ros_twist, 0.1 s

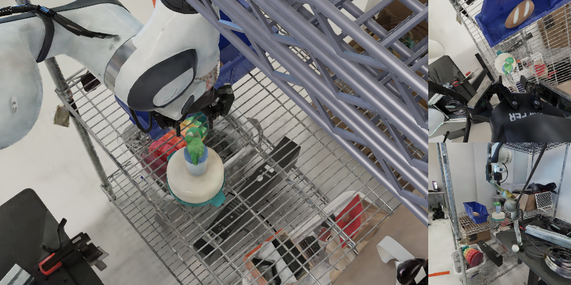R 625 131 240, -1 0 -100, 91 -41 -1, 55. Camera 357 -274 1140, 28 35 -89, 79 -61 0

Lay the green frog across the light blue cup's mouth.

twist: {linear: {x: 0.000, y: 0.000, z: 0.000}, angular: {x: 0.00, y: 0.00, z: 0.00}}
gripper: {position: 0.054}
